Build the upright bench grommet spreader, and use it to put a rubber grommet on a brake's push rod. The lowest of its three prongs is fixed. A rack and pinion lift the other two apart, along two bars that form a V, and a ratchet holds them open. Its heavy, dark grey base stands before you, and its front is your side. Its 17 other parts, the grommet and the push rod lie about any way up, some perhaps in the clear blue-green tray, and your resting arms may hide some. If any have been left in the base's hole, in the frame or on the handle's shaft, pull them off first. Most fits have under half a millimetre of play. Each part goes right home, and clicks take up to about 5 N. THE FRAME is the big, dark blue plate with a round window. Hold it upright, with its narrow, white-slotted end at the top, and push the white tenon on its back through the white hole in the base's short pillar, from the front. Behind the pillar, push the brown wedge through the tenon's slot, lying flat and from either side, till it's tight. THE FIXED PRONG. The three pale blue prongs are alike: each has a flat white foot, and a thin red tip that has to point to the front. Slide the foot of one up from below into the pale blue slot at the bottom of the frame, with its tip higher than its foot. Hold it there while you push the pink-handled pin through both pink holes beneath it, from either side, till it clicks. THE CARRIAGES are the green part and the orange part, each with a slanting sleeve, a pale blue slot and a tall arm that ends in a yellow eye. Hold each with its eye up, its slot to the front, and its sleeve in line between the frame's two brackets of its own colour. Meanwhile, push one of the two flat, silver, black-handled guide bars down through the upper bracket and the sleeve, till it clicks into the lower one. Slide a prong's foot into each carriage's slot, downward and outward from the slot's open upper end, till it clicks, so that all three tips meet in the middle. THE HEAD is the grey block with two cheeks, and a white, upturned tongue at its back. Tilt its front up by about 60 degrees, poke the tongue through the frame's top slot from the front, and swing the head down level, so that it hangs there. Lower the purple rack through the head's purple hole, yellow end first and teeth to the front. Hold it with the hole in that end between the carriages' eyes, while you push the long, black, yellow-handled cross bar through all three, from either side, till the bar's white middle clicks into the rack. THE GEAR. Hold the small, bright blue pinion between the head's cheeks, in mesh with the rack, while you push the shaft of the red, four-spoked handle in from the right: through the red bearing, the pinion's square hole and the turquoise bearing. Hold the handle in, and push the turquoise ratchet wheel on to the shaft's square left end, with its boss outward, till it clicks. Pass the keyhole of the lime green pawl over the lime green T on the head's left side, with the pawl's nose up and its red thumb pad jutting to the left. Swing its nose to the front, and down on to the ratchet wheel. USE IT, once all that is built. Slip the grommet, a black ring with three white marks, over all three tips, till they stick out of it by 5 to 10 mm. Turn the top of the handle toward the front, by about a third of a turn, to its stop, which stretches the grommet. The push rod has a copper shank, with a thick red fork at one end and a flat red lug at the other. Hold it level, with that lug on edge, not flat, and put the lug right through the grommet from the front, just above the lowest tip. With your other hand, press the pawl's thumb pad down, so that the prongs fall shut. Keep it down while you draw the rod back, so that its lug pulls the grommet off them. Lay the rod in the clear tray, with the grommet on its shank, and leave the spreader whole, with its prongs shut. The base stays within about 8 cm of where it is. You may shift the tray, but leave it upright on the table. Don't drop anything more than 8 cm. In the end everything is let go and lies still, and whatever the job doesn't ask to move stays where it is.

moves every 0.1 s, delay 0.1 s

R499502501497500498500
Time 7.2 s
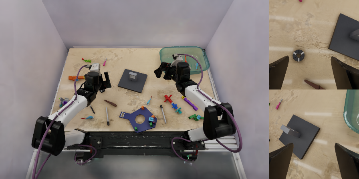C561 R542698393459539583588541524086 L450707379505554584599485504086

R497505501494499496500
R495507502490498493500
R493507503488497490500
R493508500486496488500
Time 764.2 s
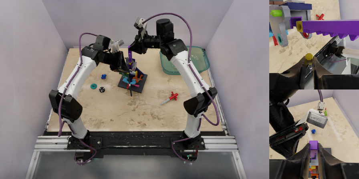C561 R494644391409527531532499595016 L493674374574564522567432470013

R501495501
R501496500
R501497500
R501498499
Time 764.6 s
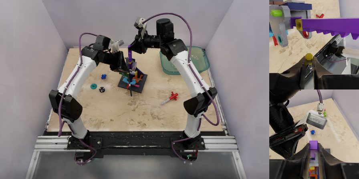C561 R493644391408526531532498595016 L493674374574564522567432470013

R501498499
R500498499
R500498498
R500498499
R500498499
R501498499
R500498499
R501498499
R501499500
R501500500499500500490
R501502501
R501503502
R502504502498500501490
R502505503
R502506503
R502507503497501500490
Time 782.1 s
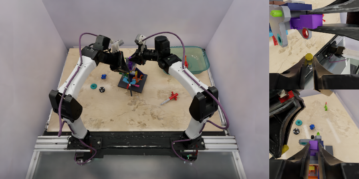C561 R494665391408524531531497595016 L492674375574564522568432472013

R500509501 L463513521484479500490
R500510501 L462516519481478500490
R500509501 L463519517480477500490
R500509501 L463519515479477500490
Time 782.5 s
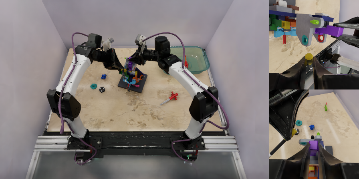C561 R494666391408523531531496595016 L483675381570565529570429492013

R500507501 L463518514479477500490
R500505501 L463519514479476500490
R500505501 L463520514479476500490
R499505501 L463518515480476499490
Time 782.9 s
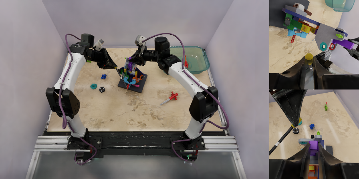C561 R494667391408524531531496595016 L473679387564569532568429518013

R500505501 L463517515481476499490
R500504501 L462516516482475499490
R500504501 L463516517483475499490
R500504501 L464515518483475499490
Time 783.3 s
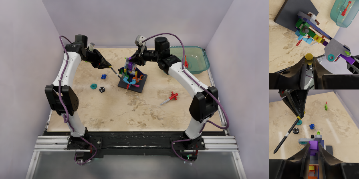C561 R494667391408524531531496595016 L463684392558574535560432542013

R500504501 L465516520484474499490
R500504501 L465518522484474499490
R499503501 L467521524485474499490
R499502500 L471520525487476499490
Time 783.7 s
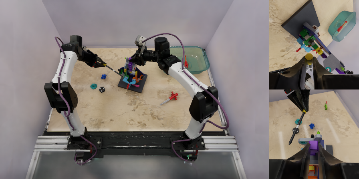C561 R494667391408524531531496595016 L454688398551578537547439563013

L476518522489479500490
L483516519492482500490
L487514517495485501490
L490513515496487501490
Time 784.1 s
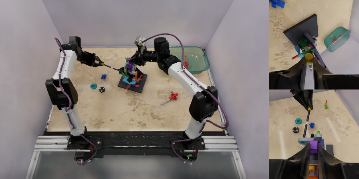C561 R494668391408525531531496595016 L449694404545581537535446576013

L491511511497490501490
L495512506496493501490
L498512502496495501490
L500512499497496501490
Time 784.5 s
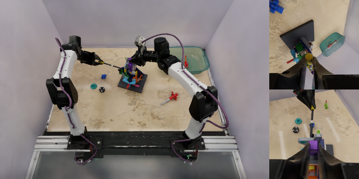C561 R494668391408525531531496595016 L448695407542581540529446579013

L501512498497497501490
L503513496497498501490
L504509496497499501490
L504508496
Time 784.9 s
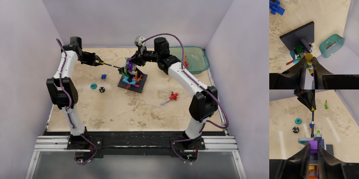C561 R494668391408525531531496595016 L448697407542582540528447580013

L504507495
L503507495
L501507495498498501490
L500504496
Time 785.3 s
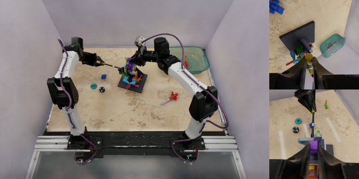C561 R494668391408525531531496595016 L450698407542582539528447580013

L499503496
L499501496
L499501496
L499500496
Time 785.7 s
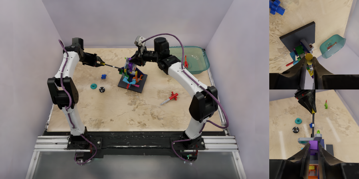C561 R494668391408525531531496595016 L449699407542582539527448581013

L500497497
L500495497
L500495498
L500496498
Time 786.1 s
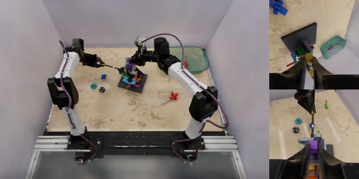C561 R494668391408525531531496595016 L449700406541583539527449581013

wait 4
L501501500
L502501499
L503501499
L505501499
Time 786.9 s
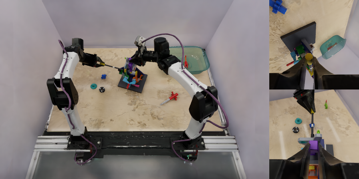C561 R494668391408525531531496595016 L449699406540583539527448581013

L505500499
L504499499
L502499500
hold
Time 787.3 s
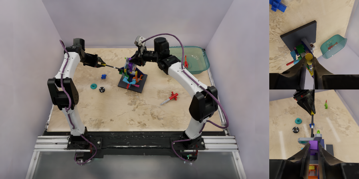C561 R494668391408525531531496595016 L451699406541583538527449581013

hold
hold
hold
hold
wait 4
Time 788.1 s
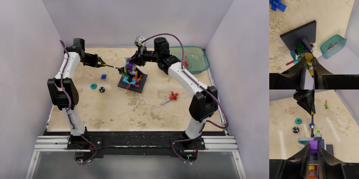C561 R494668391408525531531496595016 L451699406541583539527449581013

hold
L501500500
L502500499
L503500499
L504499499
L503499500
hold
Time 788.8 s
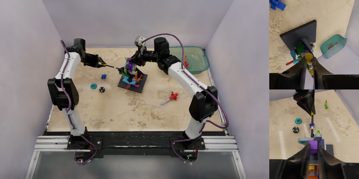C561 R494668391408525531531496595016 L452699405541583539527449581013

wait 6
L500500499
L501500499
L503500499
L504499499
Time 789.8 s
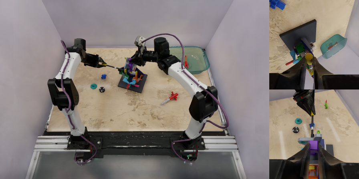C561 R494668391408525531531496595016 L452699405540583539527449581013

L505499499
L505500499
L505500499
L504500499
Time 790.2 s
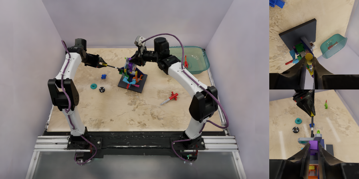C561 R494668391408525531531496595016 L453699405541583539527448581013

L504500499
L504500499
L504500499
L503500500
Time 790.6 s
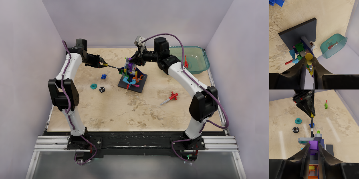C561 R494668391408525531531496595016 L454699404540583539527448581013

hold
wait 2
L503500500
L504500499
L506500499
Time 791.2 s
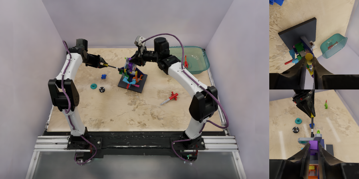C561 R494668391408525531531496595016 L455699404540583539527448581013

L506500498
L506500498
L506500498
L505500498
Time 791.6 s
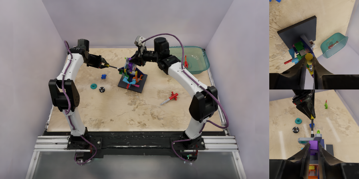C561 R494668391408525531531496595016 L457699404541583539527448581013

L506500499
L505500499
L506500499
L505500499
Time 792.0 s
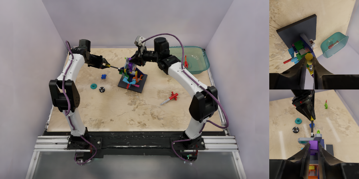C561 R494668391408525531531496595016 L459699403541583539527448581013

L504500499
L503500499
L503500499
L503500500
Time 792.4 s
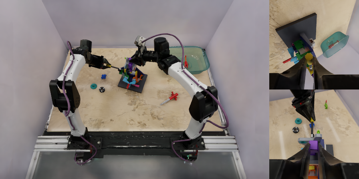C561 R494668391408525531531496595016 L460699402540583539527449581013

L504500500
L502500500
hold
hold
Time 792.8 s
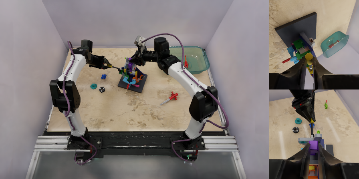C561 R494668391408525531531496595016 L461699402540583539527449581013

hold
L501500500
L502500499
L503500499
L504500499
L503500499
L502500499
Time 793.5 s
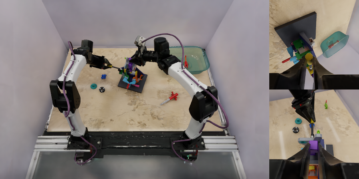C561 R494668391408525531531496595016 L462698402540583539527448581013

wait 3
L503501499499500499490
L505501498
L507501497
L508500497
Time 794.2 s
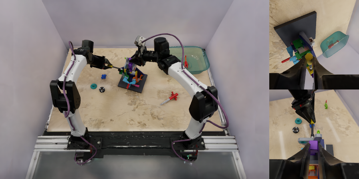C561 R494668391408525531531496595016 L462699402540583539527449581013

L509500497
L511500497
L512501497
L511501497
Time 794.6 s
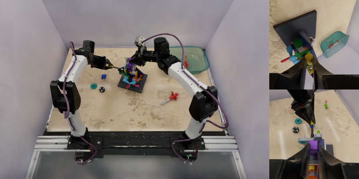C561 R494668391408525531531496595016 L464698401540583539527449582013

L510501497
L509500497
L509500497
L509500497
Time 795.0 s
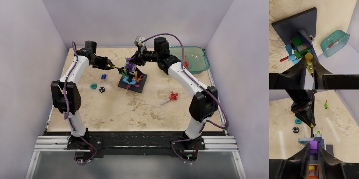C561 R494668391408525531531496595016 L466699401540583539526449582013

L508500498
L507500498
L506500498
L506500498
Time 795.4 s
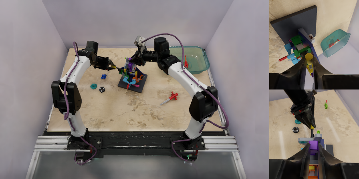C561 R494668391408525531531496595016 L468699400540583539526449582013

L506500498
L506500498
L505500499
L504500499
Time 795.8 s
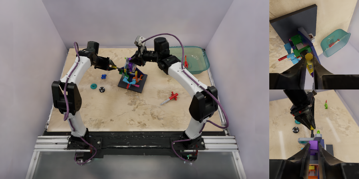C561 R494668391408525531531496595016 L469699400540583539526449582013

L503500499
L503500499
L503500499
L503500500
L502500500
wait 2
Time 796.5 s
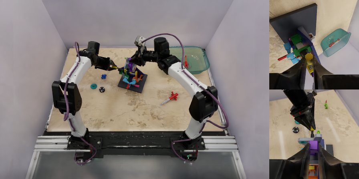C561 R494668391408525531531496595016 L470699399540583539527449582013

hold
L502500499
L504500499
L506500498
L507500498
L505500498
L502500499
hold
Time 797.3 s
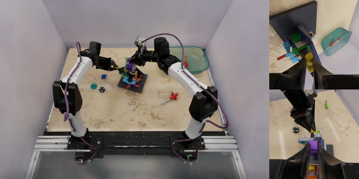C561 R494668391408525531531496595016 L472699399541583539527449581013

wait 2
L501500499
L504500498
L506500498
L508500497
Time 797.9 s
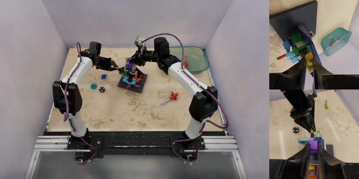C561 R494668391408525531531496595016 L472699399541583539526449582013

L507499497
L506499498
L506499498
L507500497
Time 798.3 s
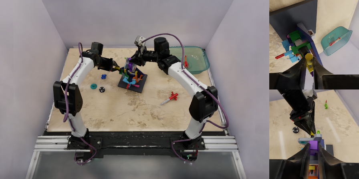C561 R494668391408525531531496595016 L474699398541583539527449582013

L505500498
L503499499
hold
hold
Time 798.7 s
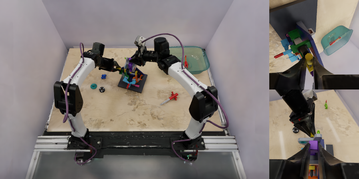C561 R494668391408525531531496595016 L476699398541583539527449582013

hold
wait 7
R500500501500500500514
R500500500500499500509
R500500500500499500508
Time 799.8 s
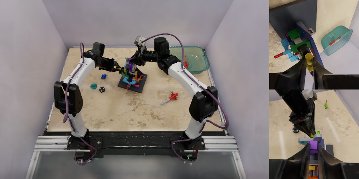C561 R494668391408525531531496595021 L476699397541583539527449582013

hold
R502502502
R502502502
R502503502
